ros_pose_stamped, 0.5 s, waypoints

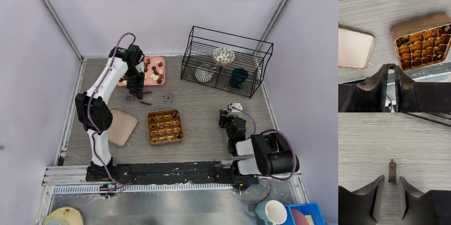R 310 -277 45, 95 4 -32, 4 -100 -1, 25. L 346 157 171, 4 -17 -98, -4 -99 17, 12. Camera -133 0 939, 45 2 -89, 2 -100 -1
right_pose: {position: {x: 0.3095, y: -0.2772, z: 0.0451}, orientation: {x: -0.812, y: -0.015, z: -0.583, w: 0.016}}
right_gripper: {position: 0.0250}
left_pose: {position: {x: 0.3461, y: 0.1573, z: 0.1713}, orientation: {x: 0.996, y: -0.017, z: 0.020, w: 0.085}}
left_gripper: {position: 0.0116}

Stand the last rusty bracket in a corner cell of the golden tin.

right_pose: {position: {x: 0.3184, y: -0.2767, z: 0.0310}, orientation: {x: -0.811, y: -0.019, z: -0.584, w: 0.017}}
right_gripper: {position: 0.0359}
left_pose: {position: {x: 0.3461, y: 0.1573, z: 0.1713}, orientation: {x: 0.996, y: -0.017, z: 0.020, w: 0.084}}
left_gripper: {position: 0.0000}
